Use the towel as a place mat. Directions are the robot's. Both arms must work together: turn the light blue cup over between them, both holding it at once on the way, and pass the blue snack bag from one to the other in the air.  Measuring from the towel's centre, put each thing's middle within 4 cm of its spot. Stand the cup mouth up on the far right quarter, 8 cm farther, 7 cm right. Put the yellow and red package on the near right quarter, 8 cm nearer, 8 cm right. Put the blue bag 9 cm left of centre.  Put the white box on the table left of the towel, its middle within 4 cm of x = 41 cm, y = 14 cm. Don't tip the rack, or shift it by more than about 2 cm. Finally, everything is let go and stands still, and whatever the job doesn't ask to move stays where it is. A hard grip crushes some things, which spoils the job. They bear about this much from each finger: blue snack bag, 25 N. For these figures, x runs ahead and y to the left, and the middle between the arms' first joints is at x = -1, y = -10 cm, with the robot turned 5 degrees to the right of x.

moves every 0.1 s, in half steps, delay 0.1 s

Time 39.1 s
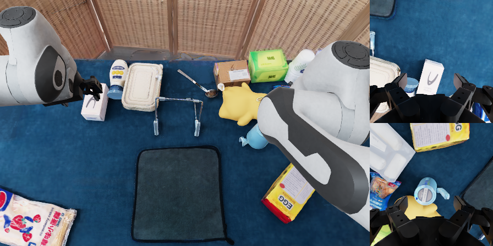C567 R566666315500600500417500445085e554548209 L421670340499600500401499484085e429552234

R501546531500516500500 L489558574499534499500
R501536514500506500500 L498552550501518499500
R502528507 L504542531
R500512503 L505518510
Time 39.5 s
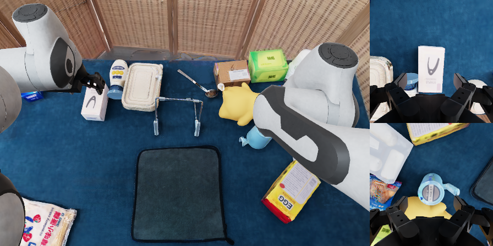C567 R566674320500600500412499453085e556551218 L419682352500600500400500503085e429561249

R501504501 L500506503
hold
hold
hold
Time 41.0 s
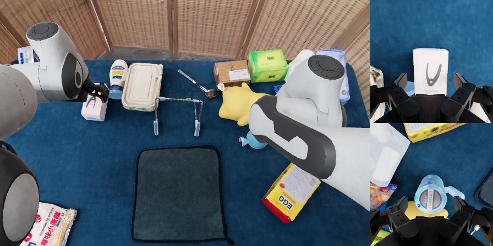C567 R566684320500600500412500452085e558554224 L418695351500600499400500506085e429566255

R499540501 L500544503
R499534501 L502540504
R501516501 L499520504
R500506500 L500504503e490502502
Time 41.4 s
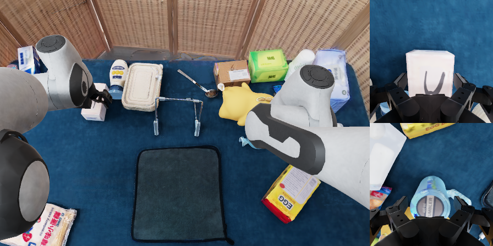C567 R566692320500600500412500452085e559557228 L418705351500600499400500506085e429570259

L500494503
hold
hold
hold
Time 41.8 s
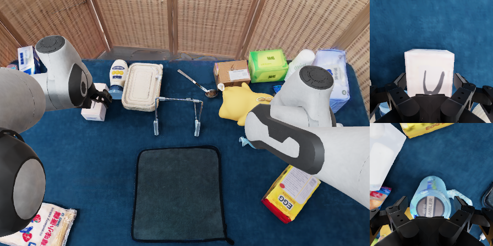C567 R566692320500600500412500452085e559557229 L418705352500600500400500506085e428570259

hold
hold
hold
hold
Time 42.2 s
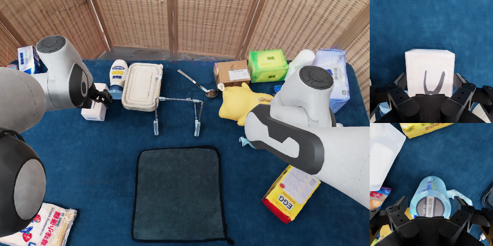C567 R566692320500600500412500453085e559557229 L418705352500600500400500506085e428570259

hold
R500500500500500500460 L500500500500500500460
R500500500500500500460 L500500500500500500460
R500498500500500500460 L500498500500500500460
R500498500500500500460 L500498500500500500460
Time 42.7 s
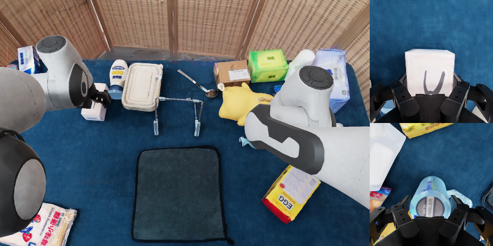C567 R566692320500600500412500453069e559557229 L418704352500600500400500506069e428570259

R500498500500500500460 L500498500500500500460
R499500501500500500460 L500498500500500500460
R500482503500500500460 L500476500500500500460
R500464503 L500454500
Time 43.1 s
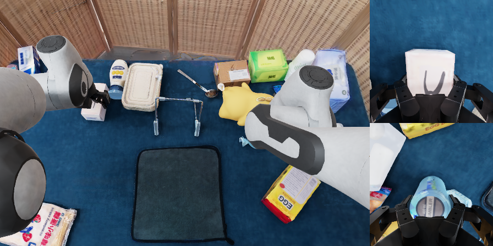C567 R566692320500600500412500453064e558556228 L418704352500600500400500506065e428570258

R499436499 L505442480500482500490
R494422497500500503490 L511448459500466500490e499456450
R474424487501500520490 L519476441500456500490e504460452
R455430478500500535490 L519490441501450501490
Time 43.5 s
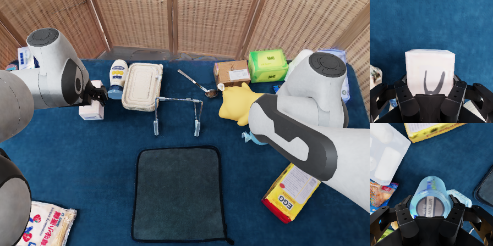C567 R565679320498600500412498453064e557553221 L420694347500600499401500489065e428563252

R444452470500500547490 L517500440501448501490
R439466471502500548490 L520500440501448501490
R437478471503498549490 L519496438501448499490
R438478473503498547490 L517498440501448499490
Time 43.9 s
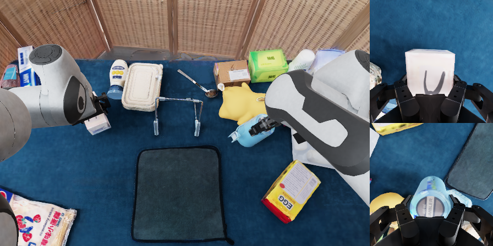C567 R553669314467594501416471453064e556549213 L424694334500600499413499451065e430557244

R438474473503500547490 L519498438501448499490
R437474471502500548490 L520498440501448501490
R439476471503500549490 L520496440501448501490
R442474474505500548490 L517498440501450501490
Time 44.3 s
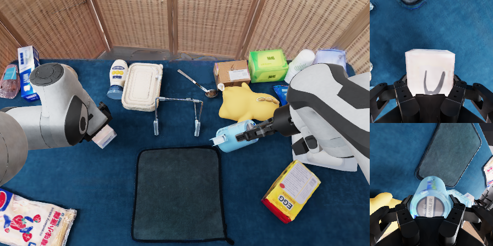C567 R539664308437578501431445453064e556548211 L427694321500600500439500421065e431553236

R441474475505500548490 L517498440500450500490
R440476474503500547490 L517498440500448500490
R441476475503502547490 L518500443501450501490
R444476475503502547490 L516504444501452501490
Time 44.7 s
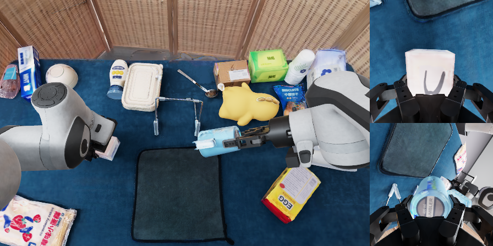C567 R527659302414552502454425452064e558549212 L431694309500600499474499403065e431550228

R442474474505500548490 L511524459501466501490
R444476475503500547490 L506538476500480500490
R450478478502502542490 L501542493501490499490
R454480482503502538490 L504532501
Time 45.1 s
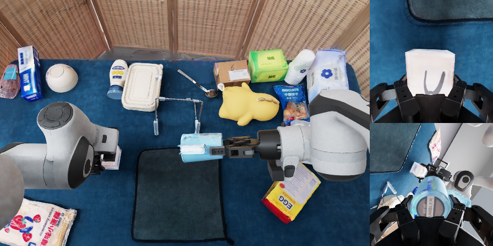C567 R514654296402520502481415451064e561551217 L433699301500600499496499400065e431549227

R466484487503502530490 L503520503
R474488493504502522490 L500518503
R490492499503502511490 L499512504
R499494501 L500504503
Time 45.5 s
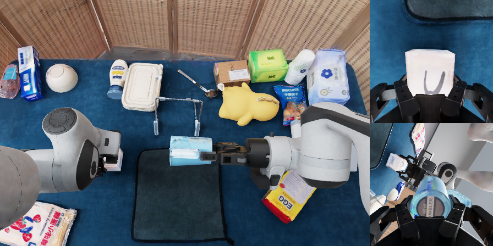C567 R508651292400501503498413451064e563553221 L433704301500600500497500400065e433551231

R502498504
hold
hold
hold
hold
